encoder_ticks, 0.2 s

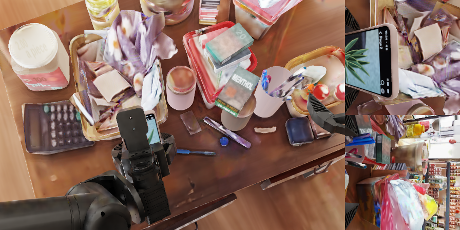R joints 24 -9 -48 -160 -26 62 38, 369 -345 207, 93 24 -28, 26 -97 1, 94. L joints -106 30 -125 -132 138 -19 67, 414 14 71, 56 -12 -82, -15 -99 4, 78. Camera 174 43 955, 29 -12 -95, -37 -93 0
2316,1942,1498,232,1749,2755,2481,94,837,2387,625,545,3617,1833,2805,78

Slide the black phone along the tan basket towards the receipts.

2316,1942,1498,232,1749,2755,2481,94,825,2419,609,534,3606,1847,2793,67
